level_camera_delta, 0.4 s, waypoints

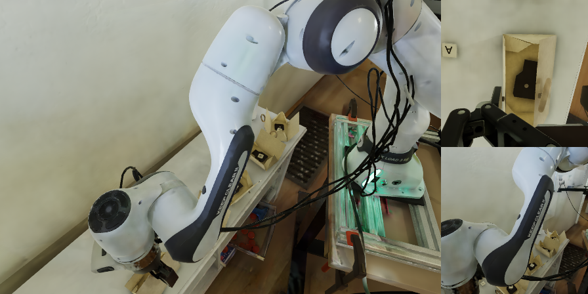R -171 696 185, 0 100 0, 86 0 -51, 88. Camera 764, 0 75 66, 100 0 0

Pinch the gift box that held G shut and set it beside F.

R501500498500500499501
